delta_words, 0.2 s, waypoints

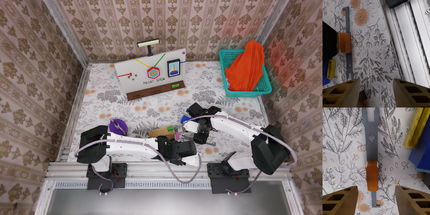R 179 889 329, -2 100 1, 28 -1 96, 44. L 95 856 229, 44 87 21, -26 35 -90, 38. Camera 949, -2 87 49, 100 3 0

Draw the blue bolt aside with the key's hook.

R right 3 up 2 near 3 tipnear 1 tipright 1 open 1 L right 0 tipaway 0 open 1
